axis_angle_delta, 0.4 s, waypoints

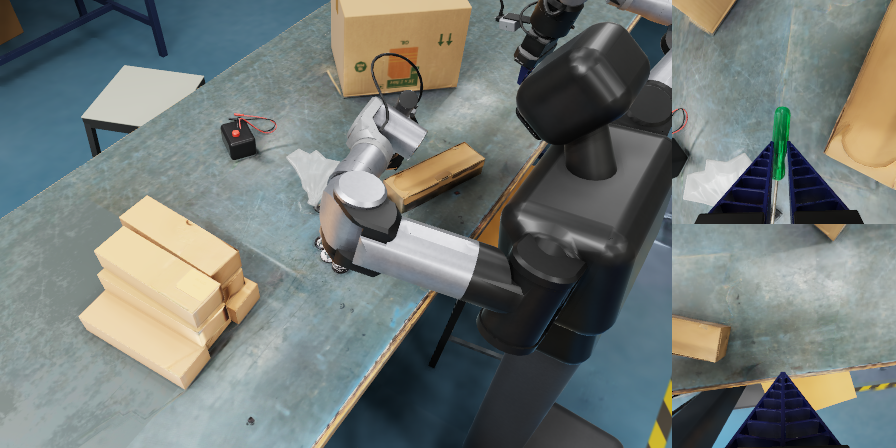R 279 -438 190, 26 -3 -96, -11 -99 0, 0. L 465 -88 102, 38 -51 -77, -91 -7 -41, 16. Camera -51 758 984, 39 -53 -75, -80 -59 0

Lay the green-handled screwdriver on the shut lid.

right position: 0.0 0.0 -0.2
left position: -8.5 -8.7 0.0; rotation: 0.04 0.00 -1.00 10.7; gripper: 0.1
